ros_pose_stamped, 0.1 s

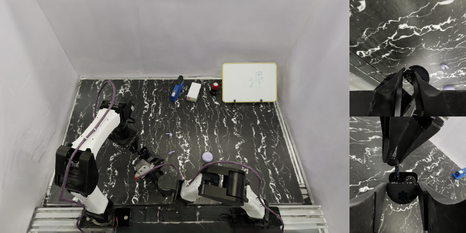R 230 154 109, 78 62 5, 53 -70 48, 49. L 256 203 122, -9 3 -100, 87 -49 -9, 16. Camera -123 31 975, 53 -1 -84, -1 -100 0
right_pose: {position: {x: 0.2304, y: 0.1538, z: 0.1088}, orientation: {x: -0.575, y: -0.382, z: -0.721, w: 0.063}}
right_gripper: {position: 0.0495}
left_pose: {position: {x: 0.2562, y: 0.2034, z: 0.1223}, orientation: {x: -0.862, y: -0.505, z: 0.031, w: 0.035}}
left_gripper: {position: 0.0158}

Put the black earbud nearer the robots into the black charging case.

right_pose: {position: {x: 0.2306, y: 0.1536, z: 0.1086}, orientation: {x: -0.575, y: -0.382, z: -0.721, w: 0.063}}
right_gripper: {position: 0.0383}
left_pose: {position: {x: 0.2531, y: 0.1966, z: 0.1175}, orientation: {x: -0.860, y: -0.509, z: 0.037, w: 0.027}}
left_gripper: {position: 0.0106}
